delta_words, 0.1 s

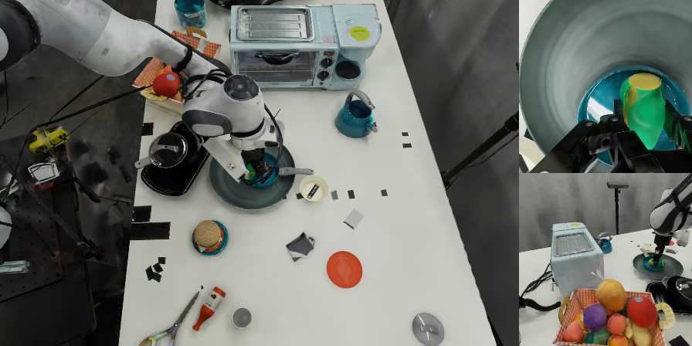R -11 890 469, 6 100 -2, -64 6 76, 40. Camera 935, 0 89 46, 100 -1 0

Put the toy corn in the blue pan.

R right 15 down 3 away 2 cw 1 tipright 1 close 39
